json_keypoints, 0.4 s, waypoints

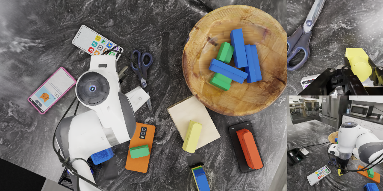R 489 306 61, 2 0 -100, -85 53 -2, 31. Camera 499 204 972, -1 -1 -100, 25 -97 0
{"arm": {"points": [486.5, 305.7, 180.5, 510.7, 291.9, 61.0, 467.1, 319.1, 60.1]}}

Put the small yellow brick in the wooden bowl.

{"arm": {"points": [580.6, 174.1, 256.2, 587.1, 167.4, 136.2, 572.6, 181.4, 136.3]}}
